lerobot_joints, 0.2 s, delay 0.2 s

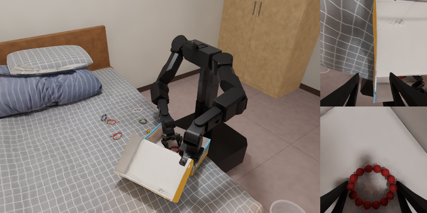R joints -44 -13 75 -51 -37 18 44, 392 256 26, 10 55 -83, 99 -16 1, 77. L joints 81 -54 -88 50 95 21 -84, 510 531 237, -3 -7 -100, 44 -90 5, 49. Camera 1067 1112 1097, -46 -69 -56, -83 55 0
{"right_j1.pos": -44.5, "right_j2.pos": -12.6, "right_j3.pos": 75.3, "right_j4.pos": -50.5, "right_j5.pos": -36.7, "right_j6.pos": 17.8, "right_j7.pos": 44.5, "right_grip.pos": 77, "left_j1.pos": 81.4, "left_j2.pos": -54.4, "left_j3.pos": -88.4, "left_j4.pos": 49.9, "left_j5.pos": 95.4, "left_j6.pos": 20.8, "left_j7.pos": -84.3, "left_grip.pos": 49}

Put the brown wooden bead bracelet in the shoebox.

{"right_j1.pos": -44.2, "right_j2.pos": -12.8, "right_j3.pos": 75.2, "right_j4.pos": -50.8, "right_j5.pos": -36.6, "right_j6.pos": 17.5, "right_j7.pos": 44.3, "right_grip.pos": 92, "left_j1.pos": 81.4, "left_j2.pos": -54.4, "left_j3.pos": -88.4, "left_j4.pos": 49.9, "left_j5.pos": 95.4, "left_j6.pos": 20.8, "left_j7.pos": -84.3, "left_grip.pos": 50}
